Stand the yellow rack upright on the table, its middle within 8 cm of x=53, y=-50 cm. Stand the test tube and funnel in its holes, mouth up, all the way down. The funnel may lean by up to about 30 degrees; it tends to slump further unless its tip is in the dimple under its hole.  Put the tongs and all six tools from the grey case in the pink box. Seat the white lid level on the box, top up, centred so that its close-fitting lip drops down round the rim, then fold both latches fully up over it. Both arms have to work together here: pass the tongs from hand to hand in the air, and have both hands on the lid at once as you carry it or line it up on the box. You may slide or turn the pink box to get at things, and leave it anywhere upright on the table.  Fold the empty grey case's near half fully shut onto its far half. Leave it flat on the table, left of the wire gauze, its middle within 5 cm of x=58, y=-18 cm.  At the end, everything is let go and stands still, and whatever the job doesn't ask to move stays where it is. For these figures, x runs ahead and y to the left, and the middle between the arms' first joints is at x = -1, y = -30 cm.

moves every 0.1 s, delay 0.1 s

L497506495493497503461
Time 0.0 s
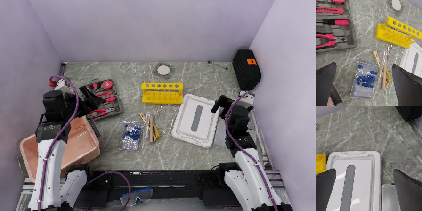C558 R583691371520527594595519474089 L434678365520547586585448509090

L495513490487494506461
L491517485481491509471
L490514483479490510500
L487511483480488511500
L485512481479487512500
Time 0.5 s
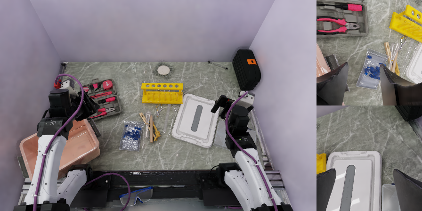C558 R583691371520527594595519474089 L433685361513562577587456521051

L485514480478486512500
L484514479478486512500
L484510480480486512500
L485508482483487511500
L487505484486488509500
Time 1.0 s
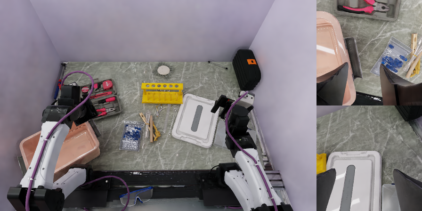C558 R583691371520527594595519474089 L429694355493584554588479543051

L490500489491491507500
L492497491493493506500
L493496493494494505500
L494497494494494505500
L494498494494494506500
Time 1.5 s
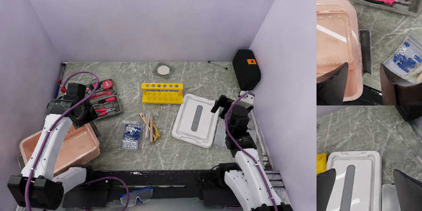C558 R583691371520527594595519474089 L426698351483590541585492552051

L494498493493494506500
L495496495495495505500
L495494497497496504500
L496492498500497503500
L497491499501498502500
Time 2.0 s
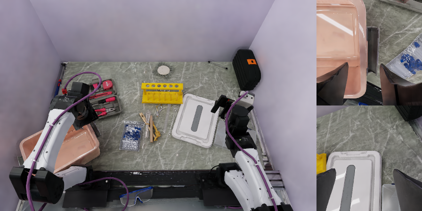C558 R583691371520527594595519474089 L425700348478592532583500556051

L498490500502498502500
L498490501502499502500
L498491501
L499495500
L499498499
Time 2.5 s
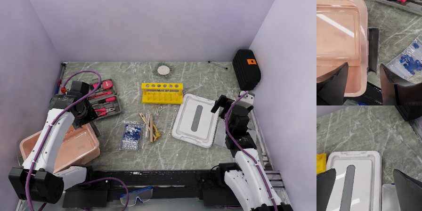C558 R583691371520527594595519474089 L425698349476591533582501557051

hold
hold
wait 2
L501508500
L501515499501501500500
L502520498
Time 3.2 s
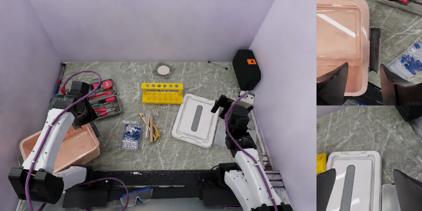C558 R583691371520527594595519474089 L424698348476591533582501557051

L502524498500502500500
L501522500
L501519503
L501518503
L501518502
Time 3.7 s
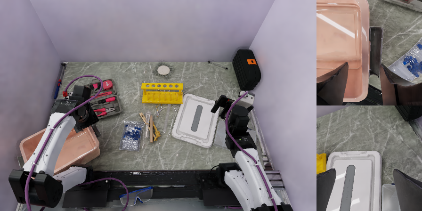C558 R583691371520527594595519474089 L425703347476591533583501556051

L500518501
L500518501
L500515501
L500512501
L500510501
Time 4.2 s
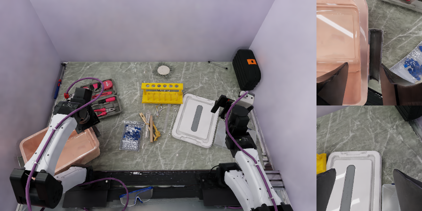C558 R583691371520527594595519474089 L425706348476591534583501556051

L500509500
L500509499
L500510499
L500508499
L500505500
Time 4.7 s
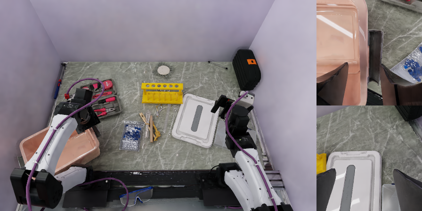C558 R583691371520527594595519474089 L425707348476591534583501556051

hold
hold
hold
hold
hold
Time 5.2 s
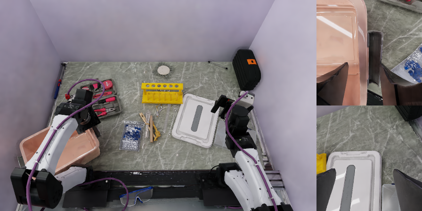C558 R583691371520527594595519474089 L425708348476591534583501556051

R486503506496498499466 L500501499499500500460
R473507511493497499466 L500501499499500500460
R461508516490496498475 L500501499500500500461
R471502513493499499500 L501501499500500500488
R476497513495501499500 L506501499500503500488
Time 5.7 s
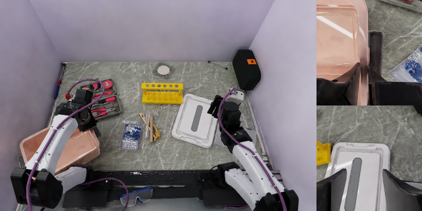C558 R573696375514537592597514480056 L425708348476591534583501555013

R477497513495502499500 L512501500500505500488
R468496517494501499500 L518500500500508500490
R473497513495501499500 L515501500499507500490
R475500512494501499500 L515501500499507499490
R476499512494502499500 L516500501499506499490
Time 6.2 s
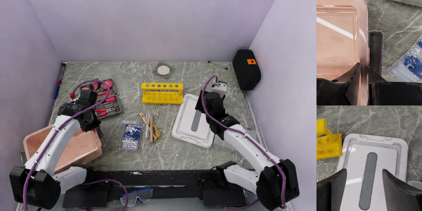C558 R561699380511547588598510483056 L428708348478591536587502549013

R466500516492500499500 L520500501499508499490
R473501512493500499500 L518500501499507499490
R474503510493500498500 L518500502499507498490
R474502511492501498500 L519500502499507498490
R465502515491499498500 L523500502499509498490
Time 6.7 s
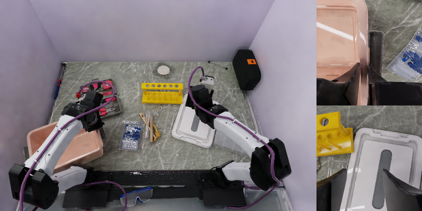C558 R549702385508555583599507486056 L432708348479590538591503542013

R473502511493500498500 L520500502499507498490
R474505509492500498500 L521499502499507497490
R472505508491499497500 L523499503499507496490
R463504514490498497500 L527499503499509496490
R471504509492498498500 L524499503499507495490
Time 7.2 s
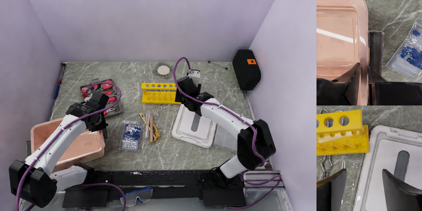C558 R537704392506564577599503489056 L436708348480590540594506534013

R472507506491498498500 L525498504499508494490
R471507506490498498500 L527498504499508494490
R460506511489496498500 L531498504499510494490
R467506506491496499500 L529498504499508494490
R472509502489496498500 L529497505500508493490
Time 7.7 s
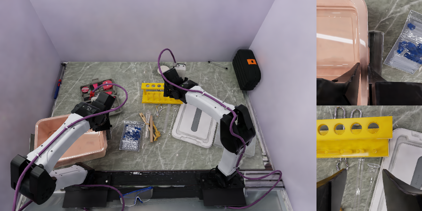C558 R523706399505571570600501493056 L441709348482590540597508524013

R477507500489497498500 L527497505500507493490
R474503505491498498500 L529496505500507492490
R475505502491497498500 L528496505500507492490
R480507496491498497500 L527496506500506492490
R486505495493498498500 L526496506500505492490
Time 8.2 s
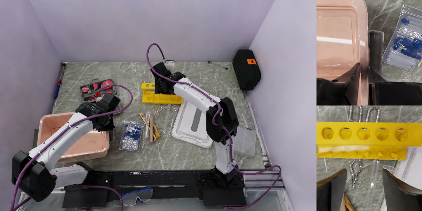C558 R513709403503578563600499497056 L445709348484590541598509518013

R492502495495499498500 L527496506500506492490
R496501493496500499500 L528496506500507492490
R497499494 L529496506500507492490
R497498495 L530495506500507492490
R497498496 L530495506500508492490
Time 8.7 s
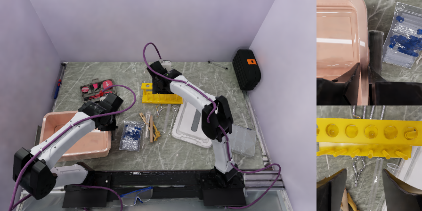C558 R511710403503580559600498498056 L447709348486590541599509513013

R497498497 L529495506501507492490
R497499497 L525495505501506492490
R498500498 L522495505501504492490
L520495506501503492490
L518496506500503493490
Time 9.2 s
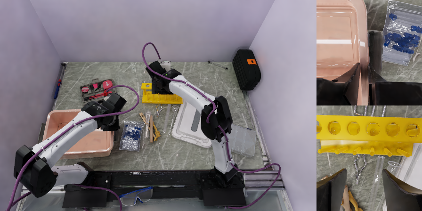C558 R510710402503581559600498498056 L450709348489590541599508509013

L518495506500503493490
L518495506501503492490
L517496505501502493490
L514496504501502494490
L513496503501501495490
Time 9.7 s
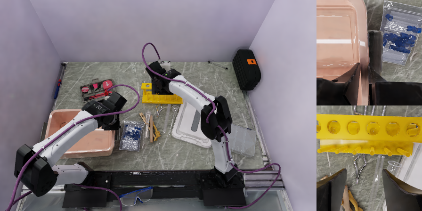C558 R510710401504581558600497498056 L452709349491591541600506508013

L511497503501501495490
L508497503501501497490
L503498502
L500498502
L498499501
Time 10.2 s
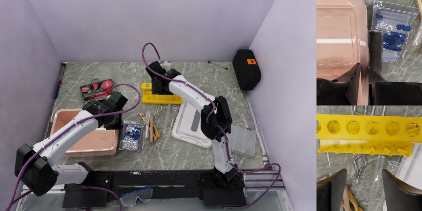C558 R510710401504581558600497498056 L456708349497591541600501505013

L497499501
L496499500
L496499500
L496499500
L496499500
L496500500
L496500500
R500510504502501498500 L496500500500499501528
R499520508504503497500 L497500500500499501528
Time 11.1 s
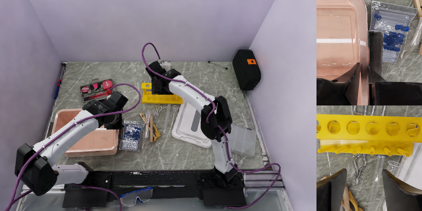C558 R510710401504581558600497498056 L456708350498591541600500505014

R500528512504503497500 L497490500500499501526
R503535513503504496500 L497480499
R504529508502503496500 L498481499
R505523509502503497500 L497480497
R506518508502502498500 L495485494497500502500
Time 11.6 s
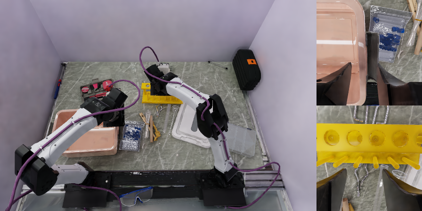C558 R509717405506579561600496496056 L457703351498590543600499506040

R507516509 L495484494497500502500
R507516505 L496489495
R508515502499501497500 L496492494497500502500
R508512500499501496500 L496494494497500502500
R508511498499501496500 L497492495
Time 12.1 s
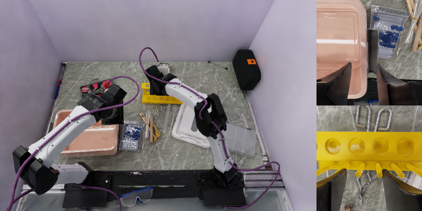C558 R508720408505578563600497495056 L456697350497590543600500506040

R507510497499501496500 L498491496
R507509498499501497500 L497491496
R506509497499500497500 L497492496
R505507498 L498494496
R503504499 L498497496
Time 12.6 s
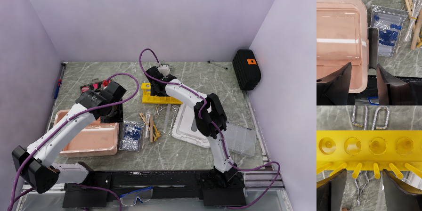C558 R510722407507578562600495494056 L456693350497590543600500506040

L498500496
L498501496
L498501497
L499501497
hold
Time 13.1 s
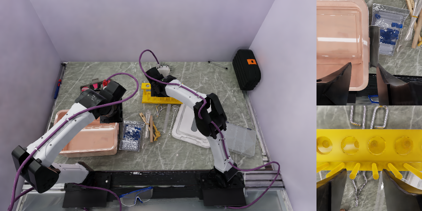C558 R510723407508578562600494495056 L456693350496591542600501506040

hold
hold
hold
hold
R500499500499500500460
R500499500499500500460
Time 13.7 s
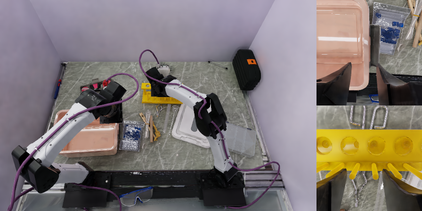C558 R510723407508578562600494495050 L455693349496591541600502506040

R500499500499500500460
R500499500500500500462
R500499500500500500462
R500499500500500500462
R500487500
R500475499
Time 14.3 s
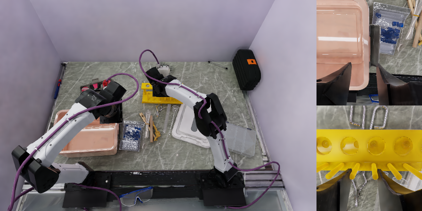C558 R510723407508578562600494495039 L455693349496591541600502506040

R506466503500502501490
R511460508501503502490
R524470515501505502490
R534481519501507502490
R534490519501507502490
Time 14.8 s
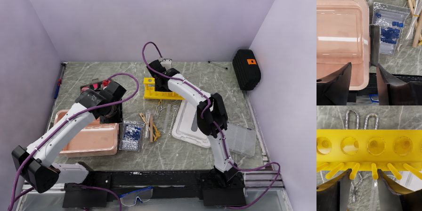C558 R515714411511578561599493490039 L456693349496591541600502506040

R533491520502506503490
R530491521502505504490
R526492521503505505490
R525492523503505505490
R526492526504505505490
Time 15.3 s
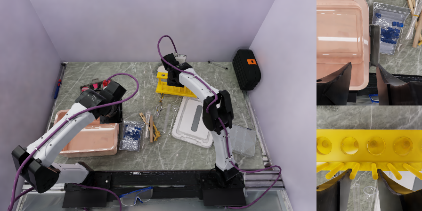C558 R532715418519579558597493479039 L456693349496591541600502506040

R524492527505505505490
R526493528505505505490
R524493528505505505490
R521491528506504505490
R512490523506502505490
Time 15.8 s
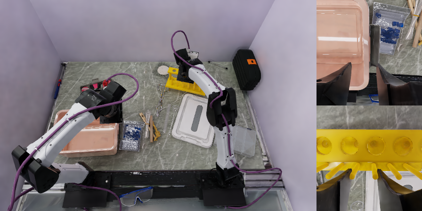C558 R546716425523579556595494468039 L456693349496591541600502506040

R508490519505501504490
R505490518505500504490
R504490519505500504490
R504492516504500504490
R502492513504500503490
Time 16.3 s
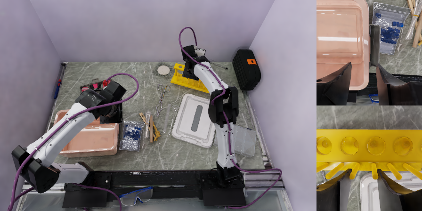C558 R553716431525579556593496464039 L456693349496591541600502506040

R503492512504500503490
R502491510504500503490
R501490511504500503490
R501490511504500503490
R500491510504500503490
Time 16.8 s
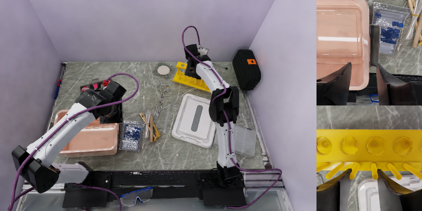C558 R556716433526579556592497461039 L456693349496591541600501506040

R498492508503499503490
R495492506503498503490
R493492506503498503490
R493492505503498503490
R493491505503498502490
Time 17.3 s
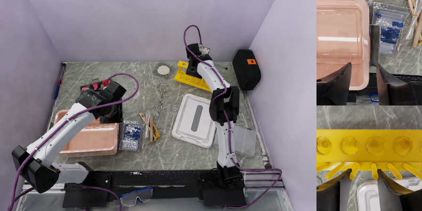C558 R558716434526579556592498460039 L456693349496591541600501506040

R494492505503498502490
R495492505503499502490
R497495503
R498496503
R499496503
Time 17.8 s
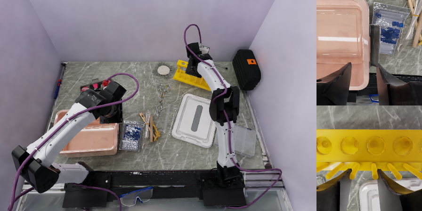C558 R557715435524578557592500462039 L456693349496591541600501506040

R500496502
R500497502
R500497501
R500498500
R500498500
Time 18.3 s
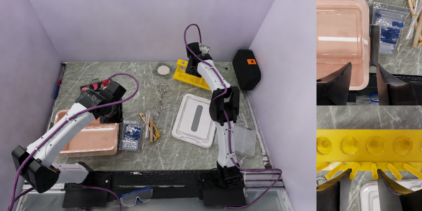C558 R556714436524578558592501462039 L456693349496591541600501506040

hold
hold
hold
R501498499
R501498499
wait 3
R501508499
R500515499
R500521499499500499490
R500517498
R501513500
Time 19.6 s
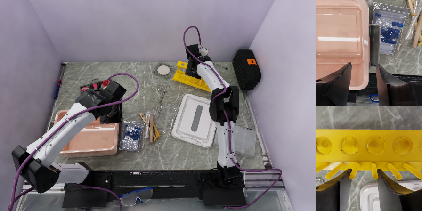C558 R556718435524578558592500462039 L456693349496591541600501506040

R501514501
R502517499
R501517499
R502515499
R501515499
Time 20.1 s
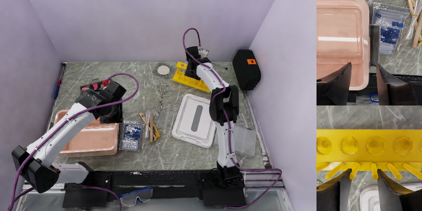C558 R556720436524578559592501462039 L456693349496591541600501506040

R502516499
R501517499
R502516498
R502514497
R502513497
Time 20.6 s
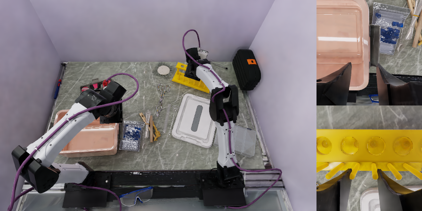C558 R556722436523577559592501462039 L456693349496591541600501506040

R502512497
R502511497
R502511497
R502510497
R501508498
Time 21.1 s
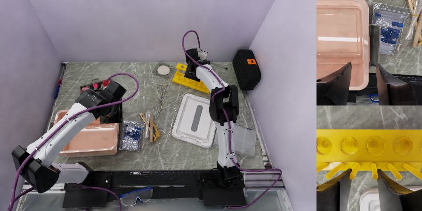C558 R556723436523577559592501462039 L456693349496591541600501506040

R501506499
R501505500
R502504500
R501504500
R501504500
R501504500
R501503500
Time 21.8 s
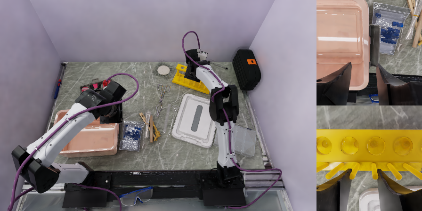C558 R556724435524578558592501462039 L456693349496591541600501506040

hold
hold
hold
R501501499499500500517
R501501499499500500517
R501501499499500500516
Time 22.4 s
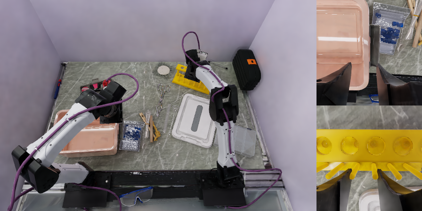C558 R557725436524578558592500461046 L456693349496591541600501506040

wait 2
R499499499
hold
R494487492
R490475486
R487463479501499501500
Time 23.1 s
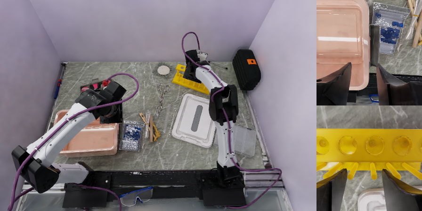C558 R557726435525578557592499461055 L456693349496591541600501506040

R483450475503499501500
R472450472508497501500
R465460469510497500500
R463478468510497499500
R460490473511497499500
